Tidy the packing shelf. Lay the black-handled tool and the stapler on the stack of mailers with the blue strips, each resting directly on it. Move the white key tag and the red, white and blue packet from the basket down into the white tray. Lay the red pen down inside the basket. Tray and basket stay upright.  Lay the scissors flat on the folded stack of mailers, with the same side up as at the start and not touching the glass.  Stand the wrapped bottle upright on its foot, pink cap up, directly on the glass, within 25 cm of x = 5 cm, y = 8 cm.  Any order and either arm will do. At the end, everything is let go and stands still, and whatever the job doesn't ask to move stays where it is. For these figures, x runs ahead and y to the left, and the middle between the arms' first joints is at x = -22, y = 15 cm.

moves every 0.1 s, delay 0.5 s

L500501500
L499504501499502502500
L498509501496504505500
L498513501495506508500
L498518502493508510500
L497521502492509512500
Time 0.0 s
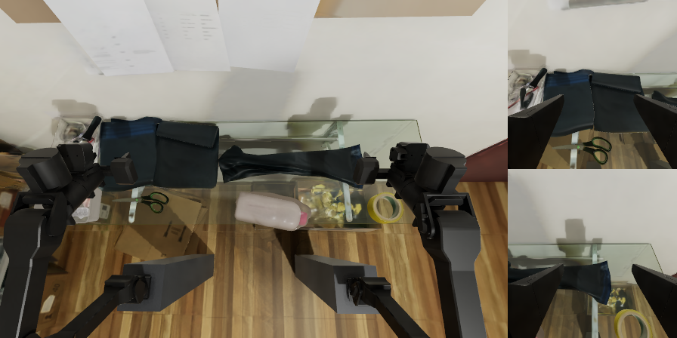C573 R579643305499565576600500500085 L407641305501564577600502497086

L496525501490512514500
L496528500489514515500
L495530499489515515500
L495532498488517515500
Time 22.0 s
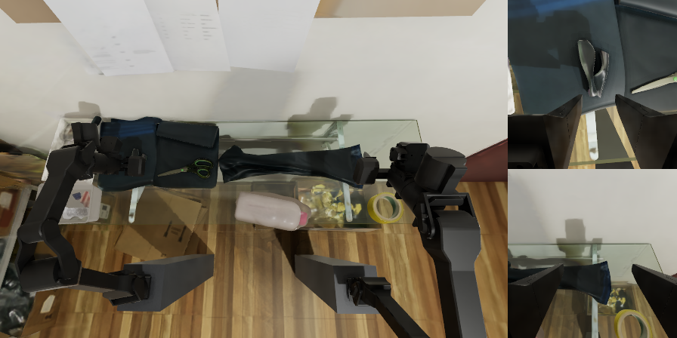C573 R579643305499565576600500500085 L392690313504597524600498492040

L492497514502504500500
L482495527505508500500
L471495539508511501500
L462496545510514503500
L453497548511516504500
L446499547512516506500
L442501543512516508500
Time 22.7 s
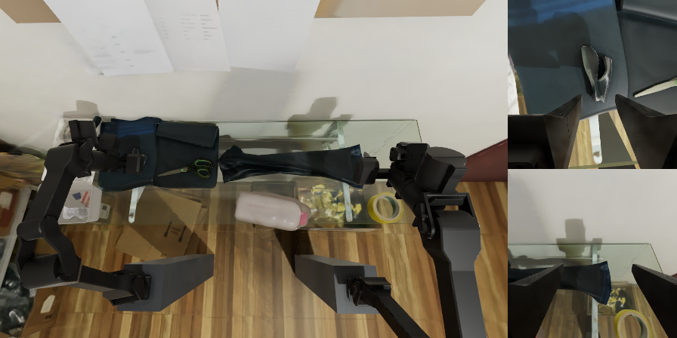C573 R579643305499565576600500500085 L389689316504596526599499489040

L441503536512516509500
L445504529511514509500
L451504521510512508500
L462504514508509507500
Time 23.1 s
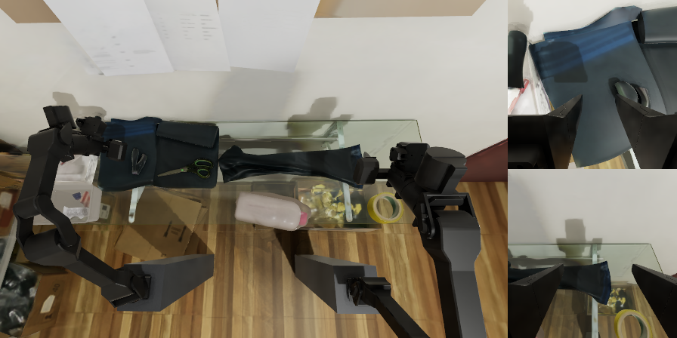C573 R579643305499565576600500500085 L373689334508592538595505470040

L478503508505506505500
L492501503502502502500
hold
hold
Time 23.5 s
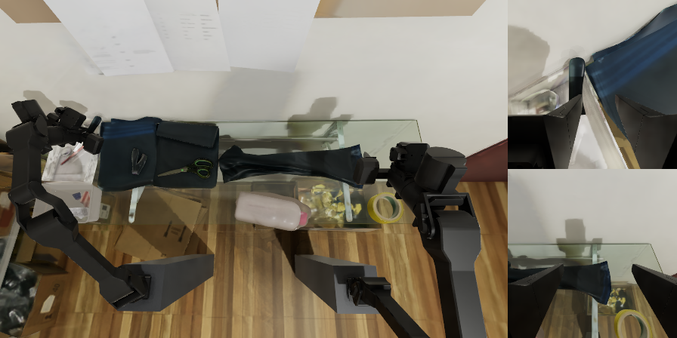C573 R579643305499565576600500500085 L350691346507586551586521453040

hold
hold
hold
hold
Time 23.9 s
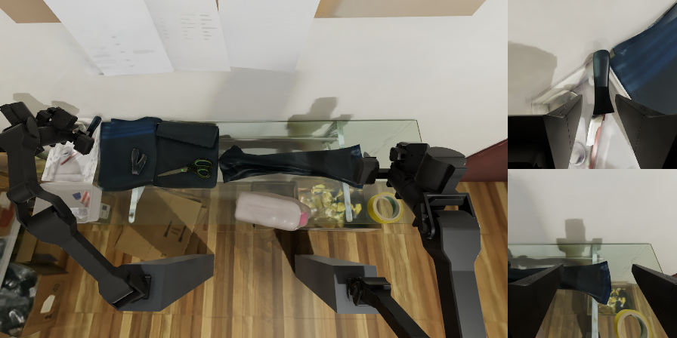C573 R579643305499565576600500500085 L342692349506583556581528449040

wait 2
L500506501500501499500
L499512501500502497500
L501516501500503497500
L500512500
L501510503501501499500
L501512506
L502514507500500498500
L501511505
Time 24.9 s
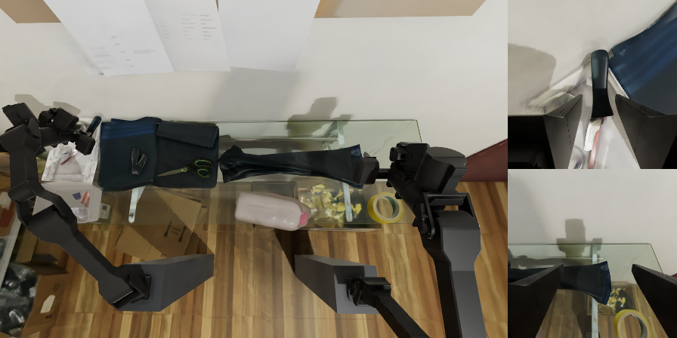C573 R579643305499565576600500500085 L343695349510582556581526448040

L500504502
hold
L499501500500500500460
L499501500500501500460
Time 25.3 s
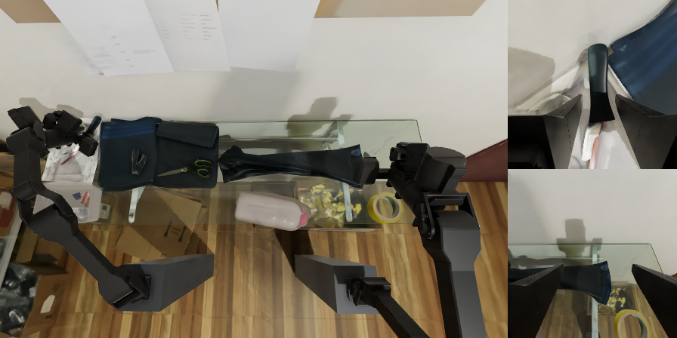C573 R579643305499565576600500500085 L343700351512582557581525447040

L499500500500500500474
L500500500500500500495
hold
hold
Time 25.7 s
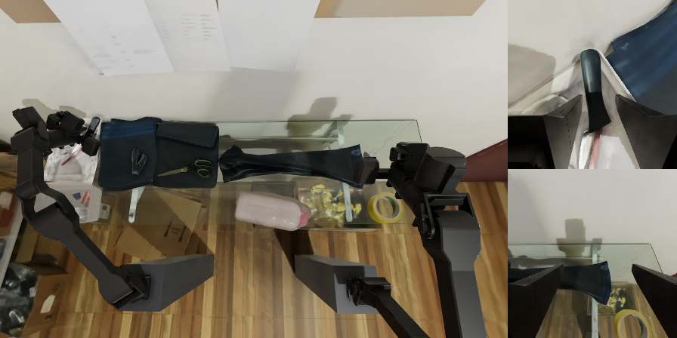C573 R579643305499565576600500500085 L343701351512582556581524447033

hold
L500494499
L501489498
L501485497
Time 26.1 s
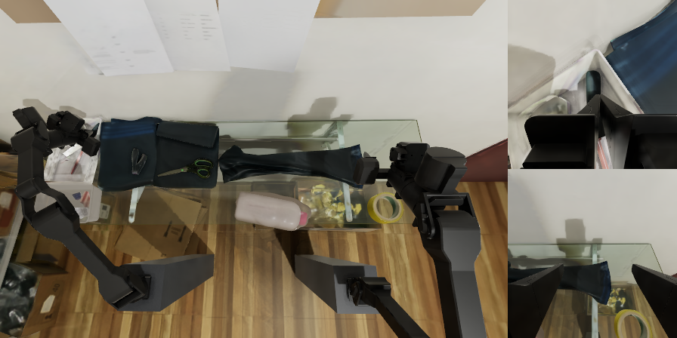C573 R579643305499565576600500500085 L343702351513582556581524447000

L501484497
L502484496
L502486495
L503487494
L503487494
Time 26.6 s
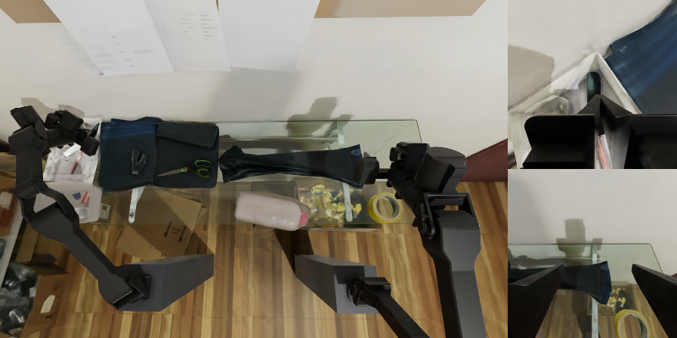C573 R579643305499565576600500500085 L343699351513582556581524447000

L504486494
L504487494
L504487494
L504486494
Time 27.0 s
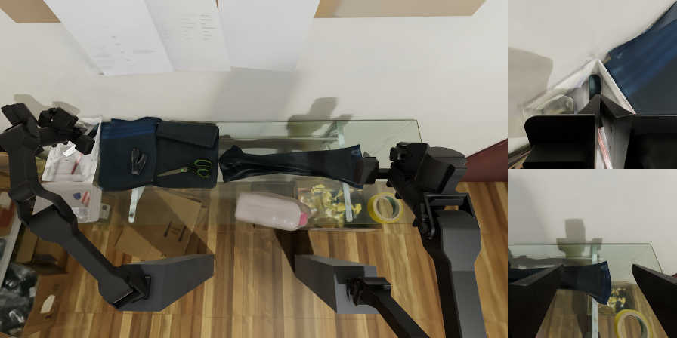C573 R579643305499565576600500500085 L344693349512582556581524447000

L502492496
L501497499
hold
hold
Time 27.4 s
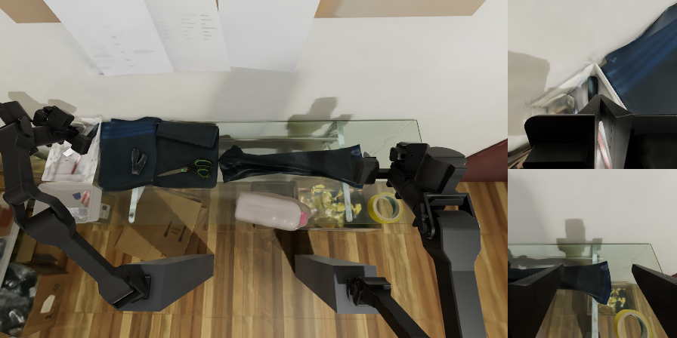C573 R579643305499565576600500500085 L345687347512582556581524447000

hold
hold
hold
L497504499499499501515
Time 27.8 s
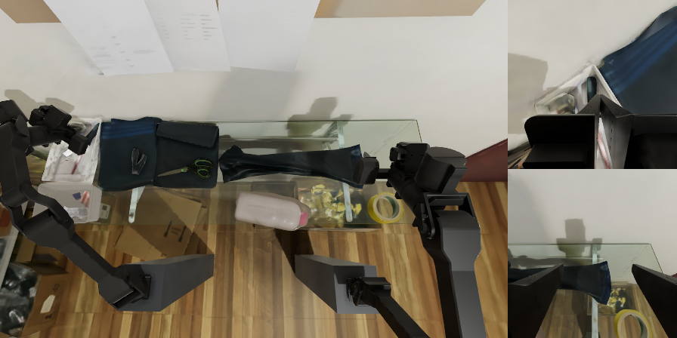C573 R579643305499565576600500500085 L346685346513582556581524447000

L493508498499499501515
L493510497499499501514
L493510498499499501500
L495509499498499500514
L495508499498499500514
L495507498499499501508
L495507498
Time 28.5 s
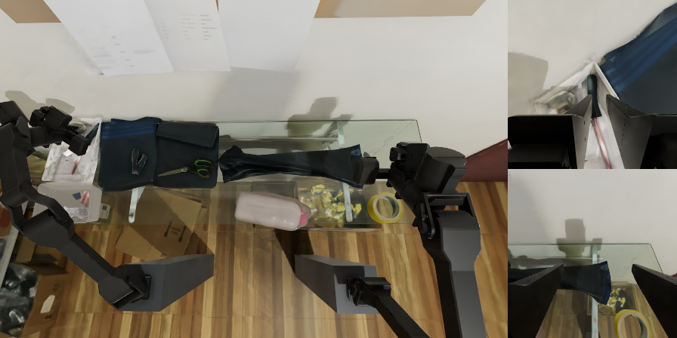C573 R579643305499565576600500500085 L344686346511582556581524447017

L496507499499499501500
L496504499
L497504499
L497504499499499500514
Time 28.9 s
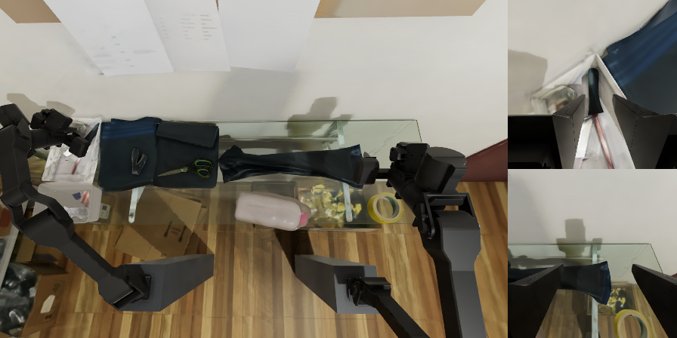C573 R579643305499565576600500500085 L342690345510583554582524448032

L497504500499499500514
L497505499499499500508
L497504499
L498505499
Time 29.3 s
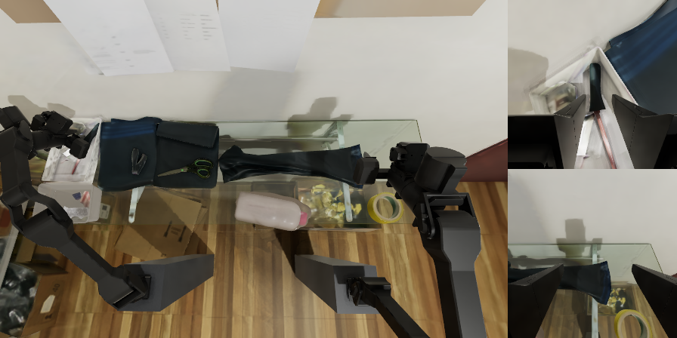C573 R579643305499565576600500500085 L341692344509584554582524449032

L497504499
L497504499499499501500
L496505499
L498505500
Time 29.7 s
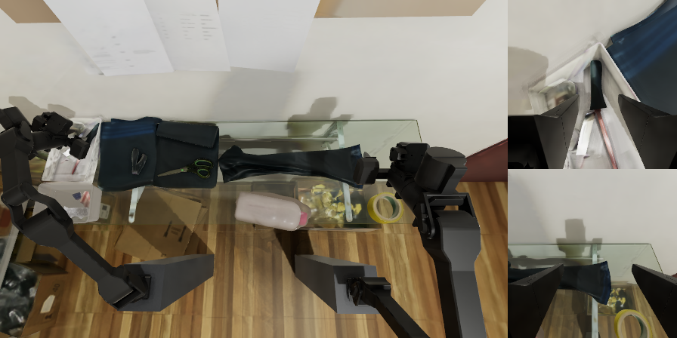C573 R579643305499565576600500500085 L340693344508584553583524449047

L498504500
L498503500
L499503499
hold
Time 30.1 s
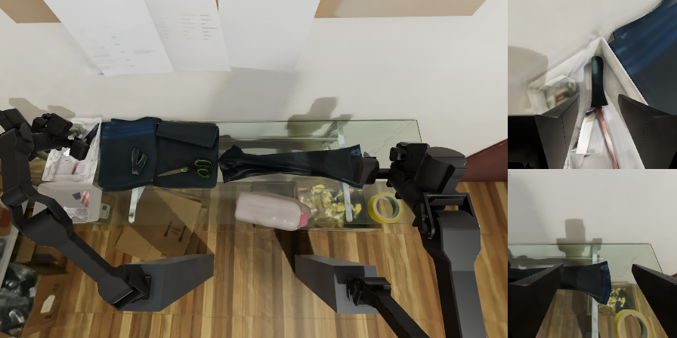C573 R579643305499565576600500500085 L338695344507585553583524450047

hold
hold
hold
L501505503500499500491
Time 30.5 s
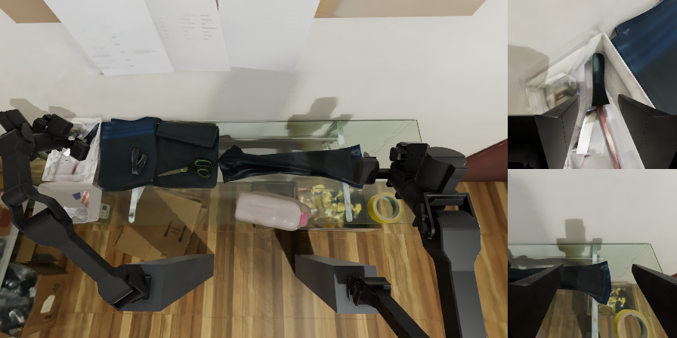C573 R579643305499565576600500500085 L338696343507585552583524450047

L502511506499498500491
L503514507
L502514507500498500496
L501513507500499500495
L501513507
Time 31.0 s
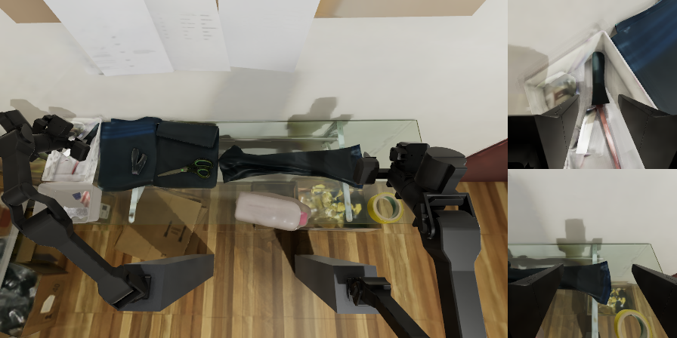C573 R579643305499565576600500500085 L338696343507585552583524450043

L501513507
L501513508
L500513509
L499507505
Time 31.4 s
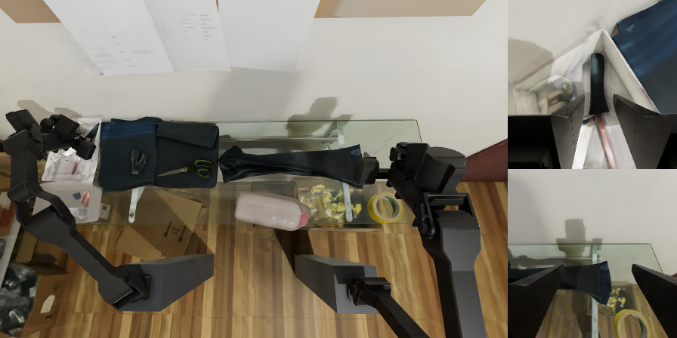C573 R579643305499565576600500500085 L339701346506585552584524451032

L500503501
L500503500500499500466
L500503499500499500466
L499503499499499500473
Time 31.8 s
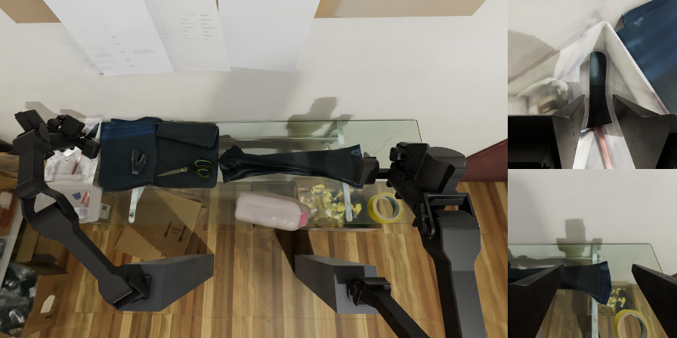C573 R579643305499565576600500500085 L339706349506585552584524451033

L500503499499500500474
L501502500500500500474
L501496498
L500490497
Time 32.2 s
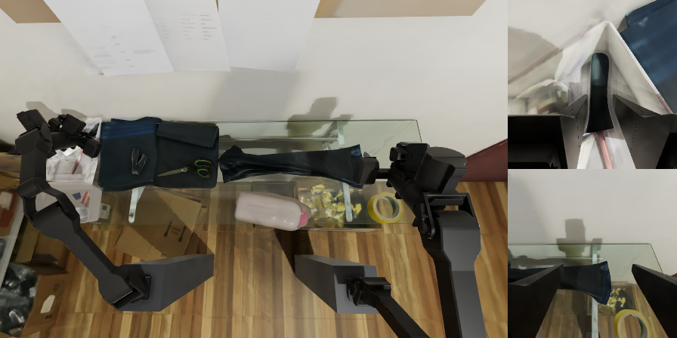C573 R579643305499565576600500500085 L339707350505585553584525452027

L500486497
L499488499
L499486498
L498485497
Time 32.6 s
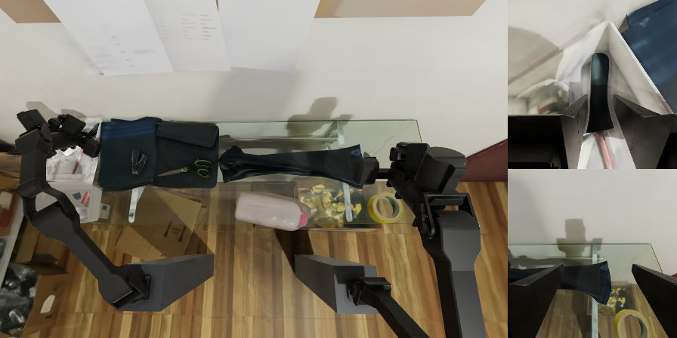C573 R579643305499565576600500500085 L339707350505585553584525453027

L499482495
L498487497
L499487497
L499486496
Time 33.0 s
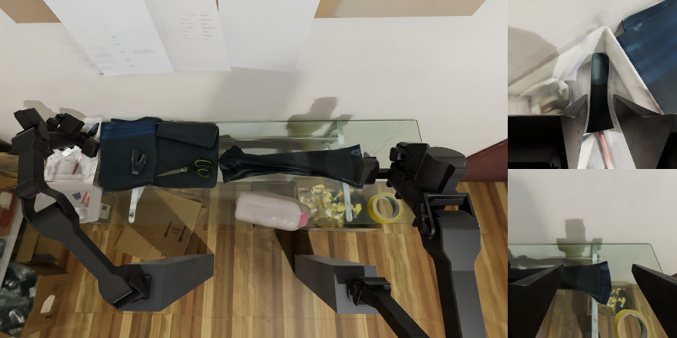C573 R579643305499565576600500500085 L339704349505586552585524452027

L499483494
L499487497
L500487497
L499486495
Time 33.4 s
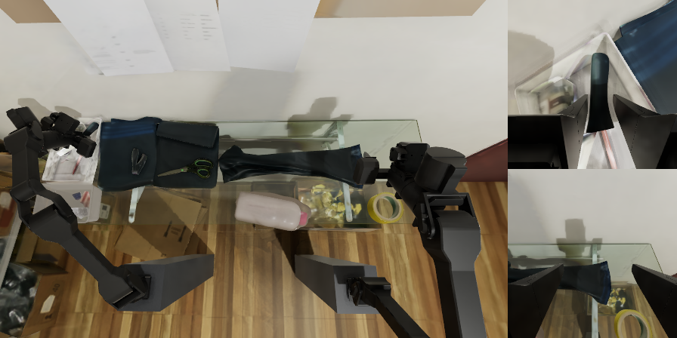C573 R579643305499565576600500500085 L339700347505586552585524452027

L500483494
L499487497
L499493499
L499496501
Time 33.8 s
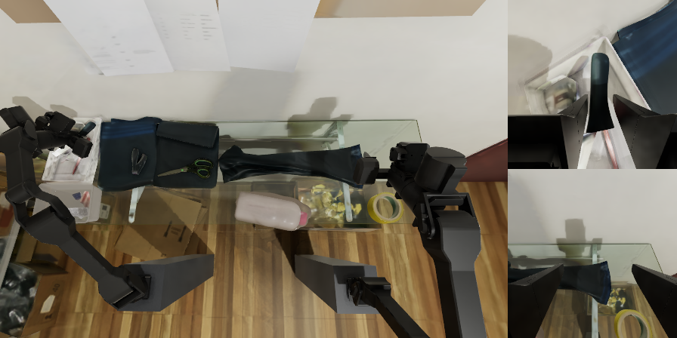C573 R579643305499565576600500500085 L339696345505586552585524453027

L499497500
L499497501
L499496500
L500498500
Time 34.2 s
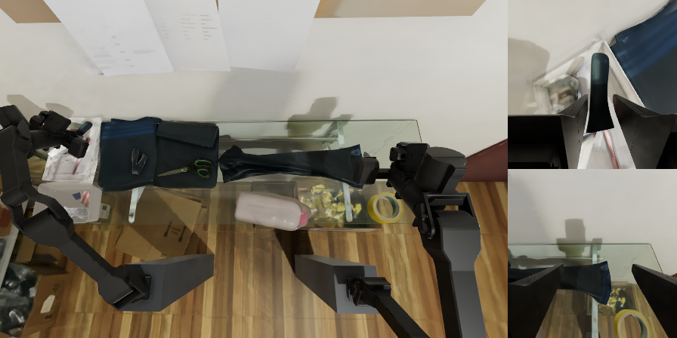C573 R579643305499565576600500500085 L339691344505585552585524453027

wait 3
L503500501
L508501502499497500490
L516503502498494499490
L524505501498491500490
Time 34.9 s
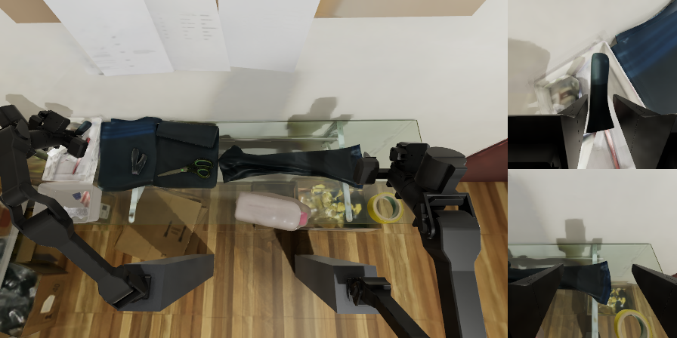C573 R579643305499565576600500500085 L339691344505585552585524453027

L529507499498488500490
L534508497499487500490
L536507494500486500490
L536508491500486500490
L534508488501486500490
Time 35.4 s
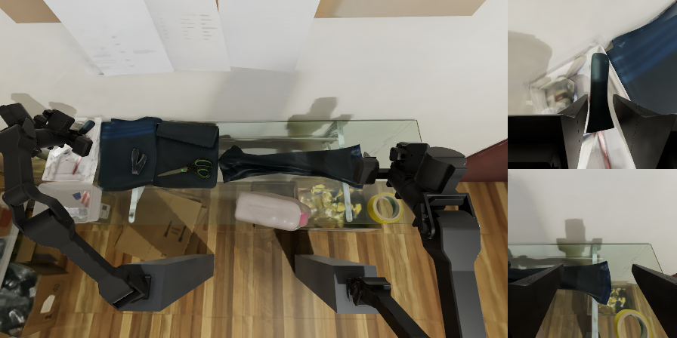C573 R579643305499565576600500500085 L343691344502586551587524456027

L531507486502487501490
L525507485503489501490
L519506488502492500490
L511503493501495500490
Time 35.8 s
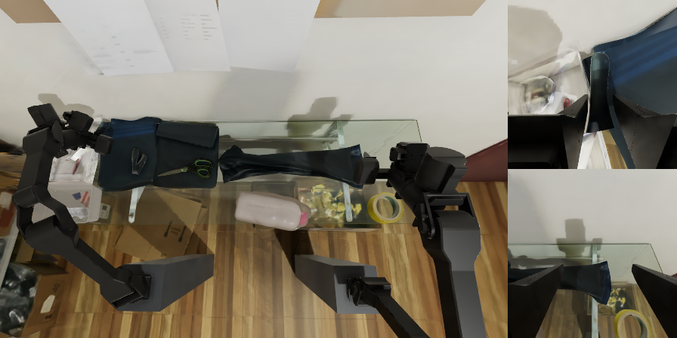C573 R579643305499565576600500500085 L357694343493587549593524472027

L504502496
hold
hold
hold
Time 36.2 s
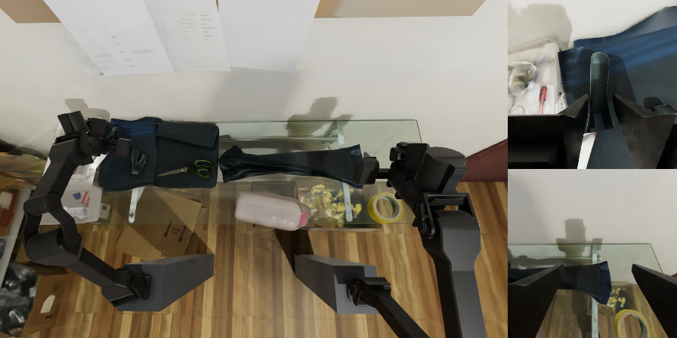C573 R579643305499565576600500500085 L369696338483585550596526488027

hold
hold
hold
hold
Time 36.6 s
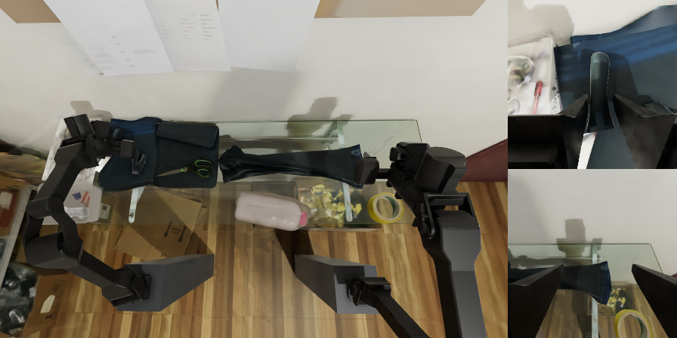C573 R579643305499565576600500500085 L371696337481585550596526491027

L500506500
L500511500
L500512500
L500510500
L500507500
L500505500500500500515
L500502500500500500515
L499500500500500500515
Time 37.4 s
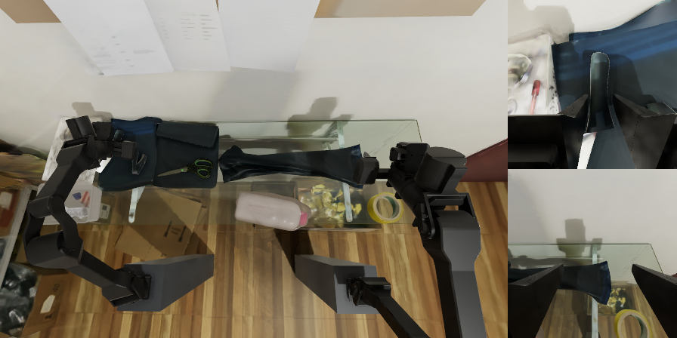C573 R579643305499565576600500500085 L371699337481585550596526491027

hold
hold
hold
hold
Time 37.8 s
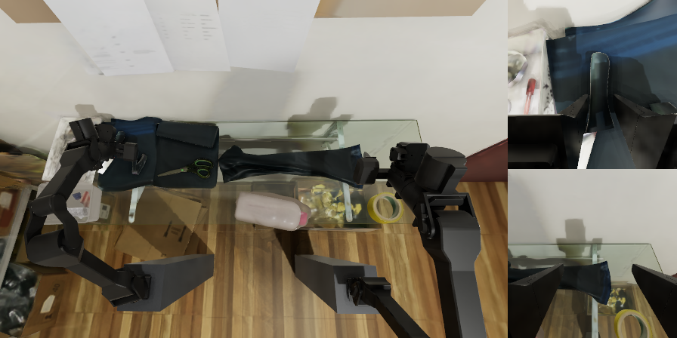C573 R579643305499565576600500500085 L371701337481585550596526491034

hold
L501495500500500500506
L500488500500500500506
L500485500
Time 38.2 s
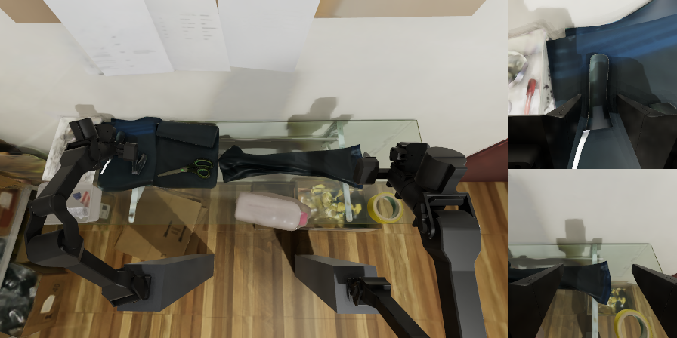C573 R579643305499565576600500500085 L371701337481585550596526491042

L500489501
L499490500500500500506
L499488500500500500506
L500484500501500500505
L500490500
L500490500500500500507
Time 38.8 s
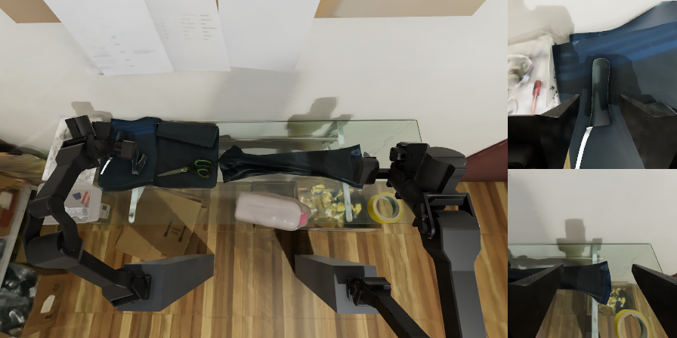C573 R579643305499565576600500500085 L371697337481585550596526491047

L500488500500500500507
L500485500
L500489500
L500496500
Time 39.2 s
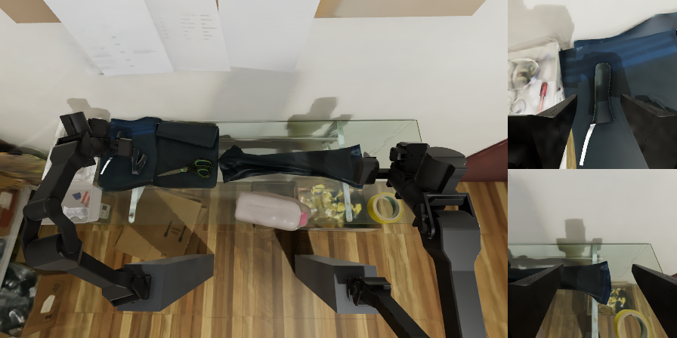C573 R579643305499565576600500500085 L371692337481585550596527491053

hold
hold
hold
L496501497499499499500
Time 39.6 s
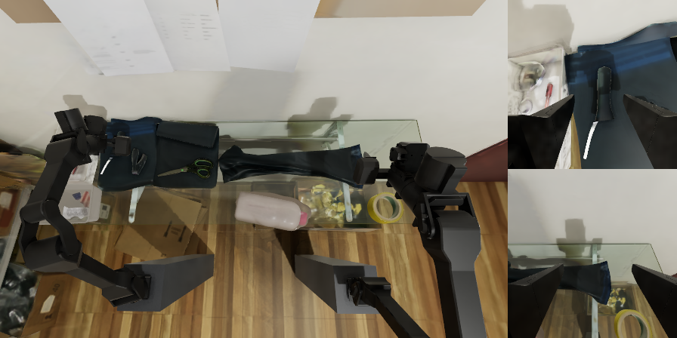C573 R579643305499565576600500500085 L371688337481585550596527491060

L487503487495497498500
L474507473490494497500
L465509460486492495500
L461510449483490493500
L462508441481489491500
L466506436481488490500
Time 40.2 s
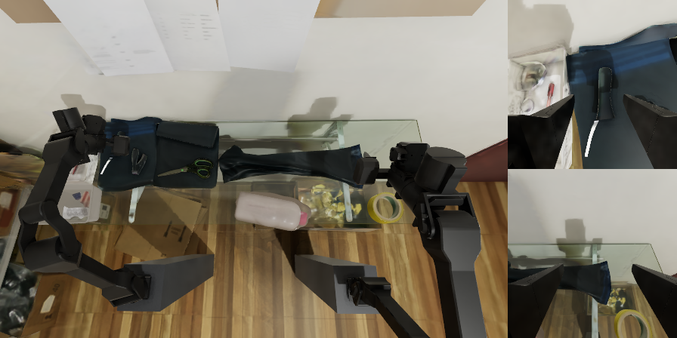C573 R579643305499565576600500500085 L370687336481585549596526492060

L472502435483488488500
L479499439485489488500
L487496448487490489500
L492496460490493491500
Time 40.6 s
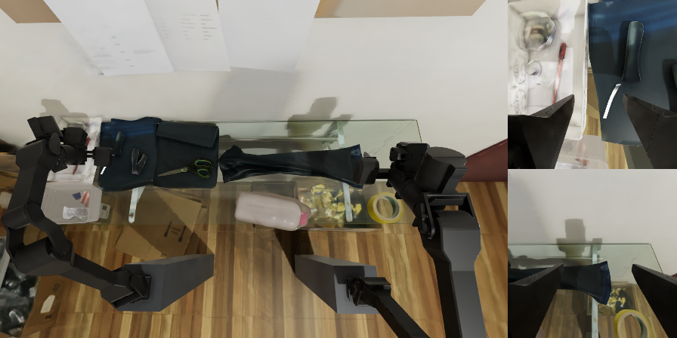C573 R579643305499565576600500500085 L356690320484594529598517499060

L496497476495496494500
L499499491498498497500
hold
hold
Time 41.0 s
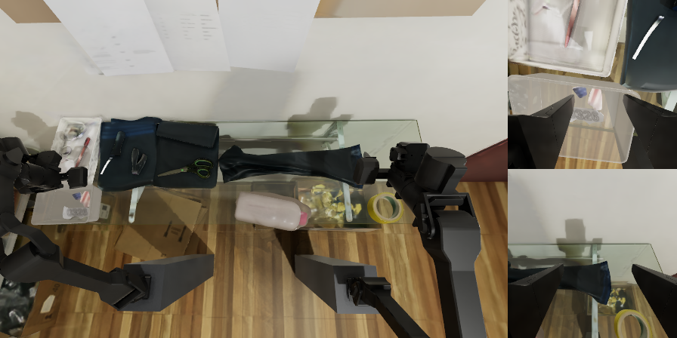C573 R579643305499565576600500500085 L345690295497600505599503513060

hold
hold
L501506500500500500493
L501512500500500500493
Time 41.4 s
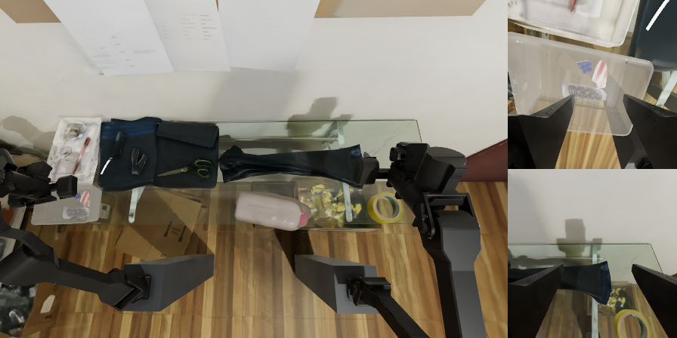C573 R579643305499565576600500500085 L343689287504600498598497518060

L502516500
L501512501
L502513500500500500493
L502513501500500500493
L502516500
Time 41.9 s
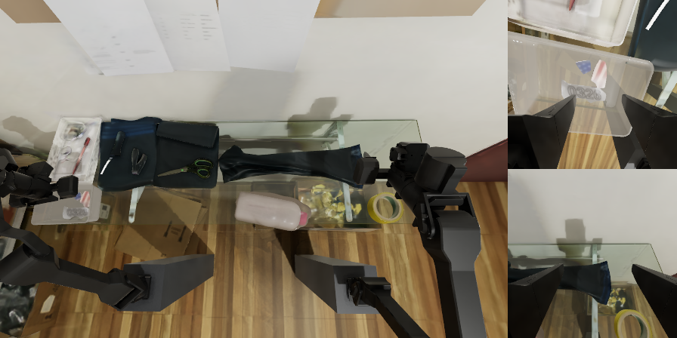C573 R579643305499565576600500500085 L344690287504600498598497518053

L501512501
L501513500
L501514500
L501516499
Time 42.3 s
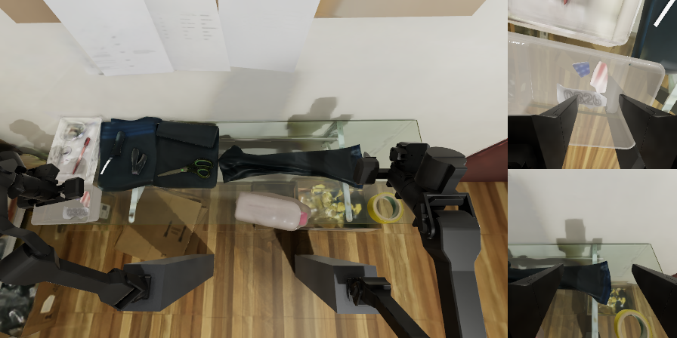C573 R579643305499565576600500500085 L344696287504600498598497518046

L501512500
L501512500
L500514500
L500516500
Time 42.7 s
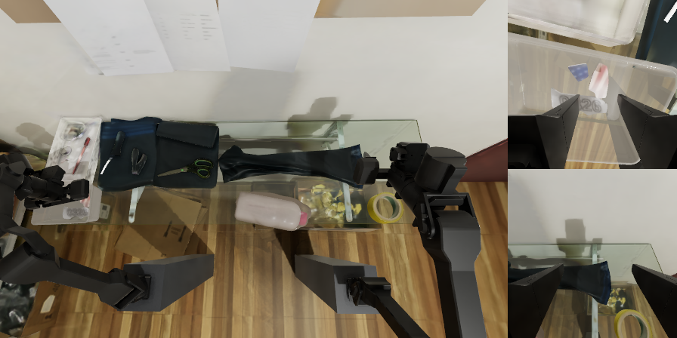C573 R579643305499565576600500500085 L345701287504600498598497518046

L500513500
L500507500
L500503499
L501500499500500500460
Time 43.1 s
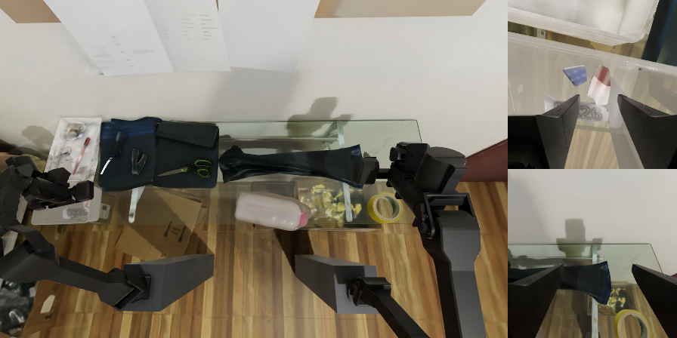C573 R579643305499565576600500500085 L345706287504600498598497518046

L501500499500500500460
L501501500500500500469
L500501500500500500473
L500500500500500500473
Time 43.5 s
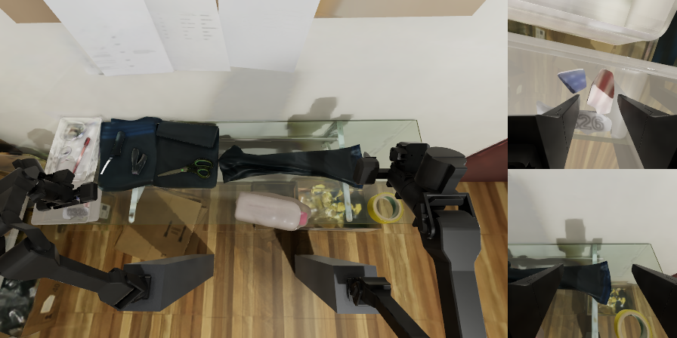C573 R579643305499565576600500500085 L345710287504600498598497518046

L500500500500500500474
L500494500
L500488500
L499485500
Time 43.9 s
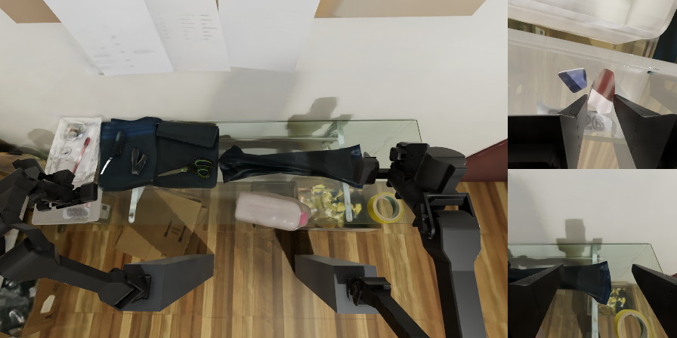C573 R579643305499565576600500500085 L345710287504600498598497518027

L500487500
L500487501
L500485501
L499484501
L500488500
L500487500
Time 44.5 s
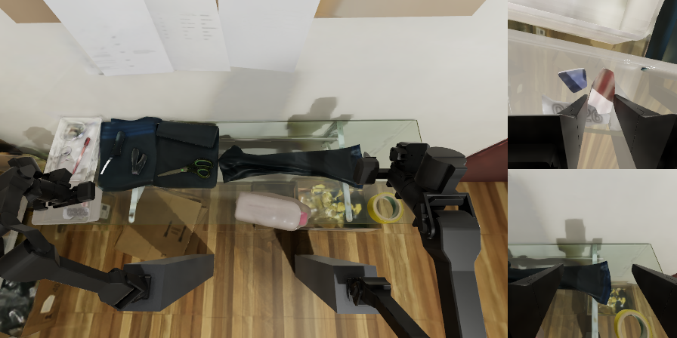C573 R579643305499565576600500500085 L345706287504600498598497518027

L500486500
L499484501
L499487501
L500487500
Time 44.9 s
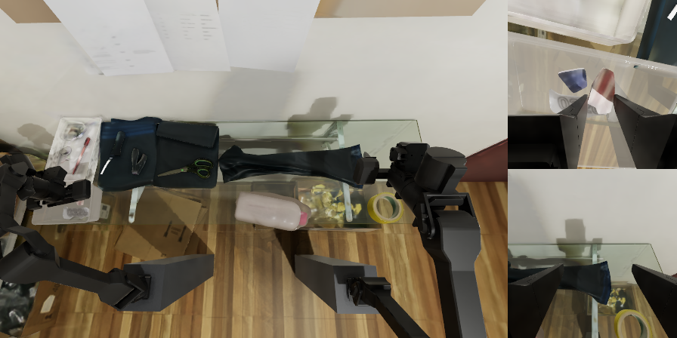C573 R579643305499565576600500500085 L345701287504600498598497518027

L500486500
L500484500
L499487500
L500494500
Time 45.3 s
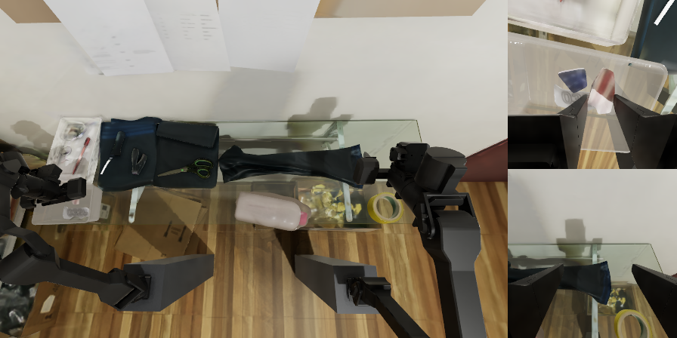C573 R579643305499565576600500500085 L345696287504600498598497518027

L500498501
hold
hold
hold
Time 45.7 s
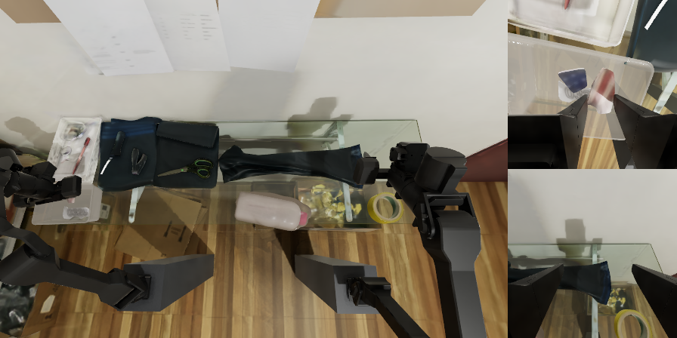C573 R579643305499565576600500500085 L345690287504600498598497518027

hold
L500499501500501500490
L498499503500505501490
L497500507501510501490
L495501511501515502490
L494501514501520503490
L493501516501523504490
